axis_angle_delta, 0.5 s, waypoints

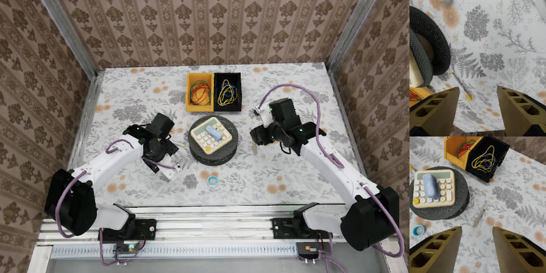R 303 -174 170, 55 26 -79, 50 -87 5, 47. L 230 172 94, 16 -12 -98, -70 69 -20, 62. Camera -160 3 952, 49 3 -87, 0 -100 -3

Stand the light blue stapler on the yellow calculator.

done
